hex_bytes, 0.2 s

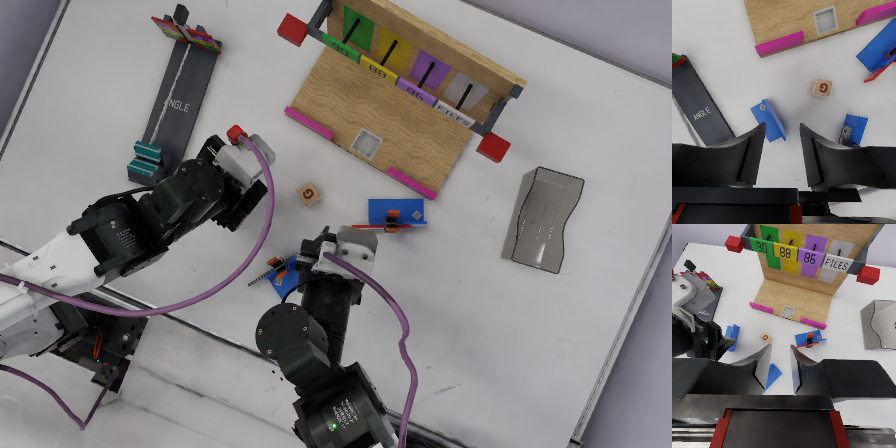R 3 656 7, 18 43 88, 98 2 -21, 30. L -148 770 92, 47 74 48, 69 2 -72, 55. Camera 865, 0 100 3, 100 0 0

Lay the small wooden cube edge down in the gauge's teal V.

7A5A7E80586B73A7E76D484E97591D73E7F38B0692
